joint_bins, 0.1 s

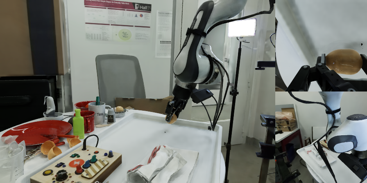R joints -37 48 8 -123 13 190 -27, 519 -303 57, 30 -11 -95, 32 95 -1, 65. Camera 351 487 328, 38 -90 -18, -92 -39 1

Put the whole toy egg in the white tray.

128 129 128 129 128 128 128 73
